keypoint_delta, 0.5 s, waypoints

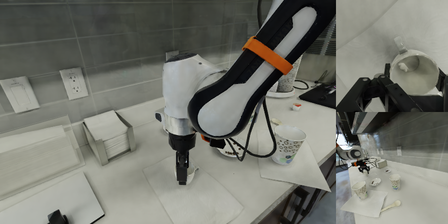R 23 416 382, 0 100 0, -11 0 -99, 63. Camera 456, -2 47 88, 100 5 0

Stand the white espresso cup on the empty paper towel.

R501515500496500460504500539
